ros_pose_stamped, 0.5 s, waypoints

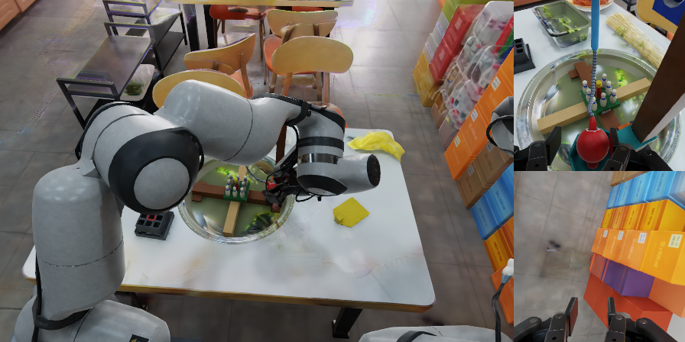R 413 -620 384, 8 -48 -87, 27 -83 48, 37. L 469 2 155, 35 62 -70, 85 -52 -3, 58. Camera -120 -2 952, 63 5 -78, 8 -100 0
right_pose: {position: {x: 0.4128, y: -0.6199, z: 0.3838}, orientation: {x: 0.958, y: 0.141, z: 0.007, w: 0.251}}
right_gripper: {position: 0.0366}
left_pose: {position: {x: 0.4695, y: 0.0025, z: 0.1553}, orientation: {x: -0.807, y: -0.447, z: -0.330, w: 0.202}}
left_gripper: {position: 0.0575}

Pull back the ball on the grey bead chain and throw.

right_pose: {position: {x: 0.4128, y: -0.6199, z: 0.3837}, orientation: {x: 0.958, y: 0.141, z: 0.007, w: 0.251}}
right_gripper: {position: 0.0369}
left_pose: {position: {x: 0.4758, y: -0.0006, z: 0.1424}, orientation: {x: -0.805, y: -0.452, z: -0.334, w: 0.189}}
left_gripper: {position: 0.0583}
